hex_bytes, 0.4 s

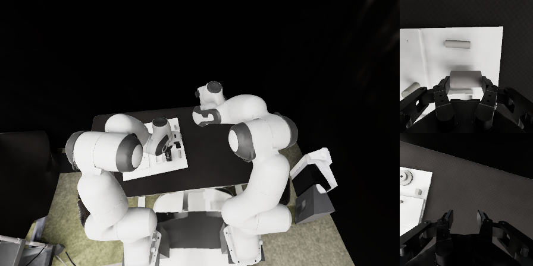R 20 1011 819, -13 94 32, 92 0 39, 44. L -193 1133 594, -1 100 -1, 20 -1 -98, 55. Camera 1194, 0 83 55, 100 1 0

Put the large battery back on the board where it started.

8008008008008008007AC806805838800800800D3C
